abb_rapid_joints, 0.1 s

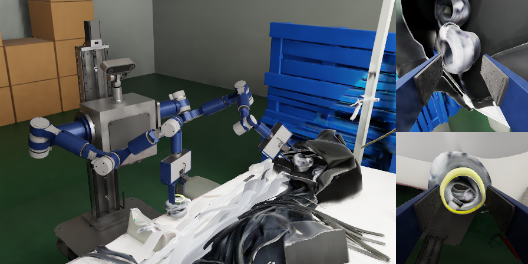R joints -22 117 75 -53 4 124 14, 496 -29 85, 0 -1 -100, 32 -95 1, 59. L joints -32 48 44 -98 -70 92 -33, 576 604 103, 23 71 -67, -20 -64 -74, 50. Torso joints 277. Base. Camera 1602 -919 869, -70 63 -34, 67 74 0
T_ROB_R: MoveAbsJ [-22.2,117.1,75.4,-53.0,3.9,123.6,13.7], vmax, fine, tool0;
T_ROB_R: g_MoveTo 58.5;
T_ROB_L: MoveAbsJ [-32.4,48.0,43.9,-98.1,-69.5,91.8,-32.8], vmax, fine, tool0;
T_ROB_L: g_MoveTo 49.7;
Set_torso [277.1];
Set_base [0.0,0.0,0.0];

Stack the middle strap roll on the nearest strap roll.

T_ROB_R: MoveAbsJ [-22.7,117.1,75.3,-53.2,3.9,123.4,13.7], vmax, fine, tool0;
T_ROB_R: g_MoveTo 53.3;
